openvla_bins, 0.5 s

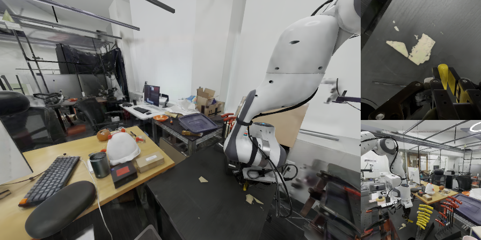R 322 335 571, -1 93 36, -98 -8 18, 13. Camera 565, 1 -93 -36

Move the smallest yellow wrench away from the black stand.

85 141 93 128 128 128 0
